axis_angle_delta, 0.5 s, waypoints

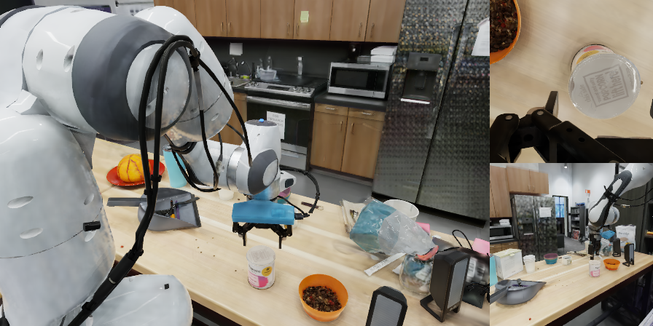R 447 -40 118, -1 -1 -100, -32 95 0, 89. Camera -152 -312 679, 80 42 -43, 45 -89 -3

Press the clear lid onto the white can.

position: -0.7 0.1 5.8; rotation: 0.35 -0.37 -0.86 1.1
